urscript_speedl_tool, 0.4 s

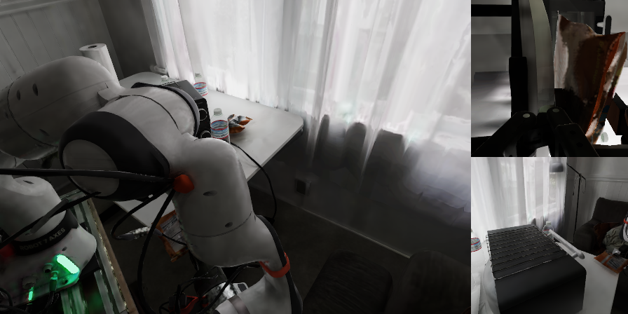R -173 607 441, -49 -14 86, 7 -99 -12, 38. Camera 627, -4 62 78, 100 7 0

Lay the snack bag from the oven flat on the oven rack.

speedl(in_tool([0.000, 0.000, -0.001, 0.00, 0.00, 0.00]), a=5)
rq_move(144)
